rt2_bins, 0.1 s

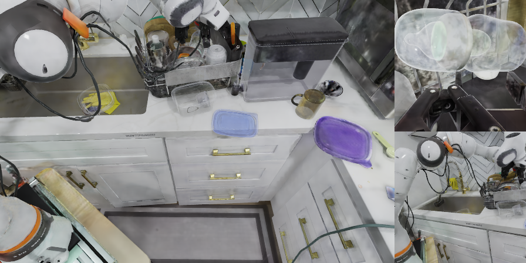R 847 4 127, 47 22 -86, 66 56 50, 58. Camera 163 -448 569, 49 36 -79, 59 -81 0

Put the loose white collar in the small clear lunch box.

0 129 128 126 128 129 128 88
